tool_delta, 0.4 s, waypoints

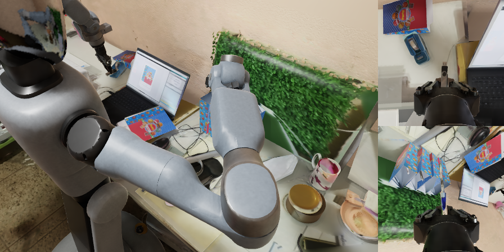R 97 609 801, -1 63 77, -99 -13 10, 14. L -423 851 1229, 10 99 10, 72 0 -70, 18. Camera 957, 0 72 70, 100 0 0

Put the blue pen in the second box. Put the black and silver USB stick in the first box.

R446489546468495464486 L500500500500500500482
